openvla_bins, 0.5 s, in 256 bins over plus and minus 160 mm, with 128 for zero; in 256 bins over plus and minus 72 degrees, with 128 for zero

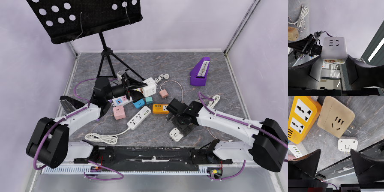R 170 156 807, 8 24 97, 66 71 -23, 86. L 2 -32 690, 95 -28 15, -8 -69 -72, 57. Camera 850, -3 -49 -87

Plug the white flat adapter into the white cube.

130 129 127 126 129 127 248 128 128 126 127 128 128 125
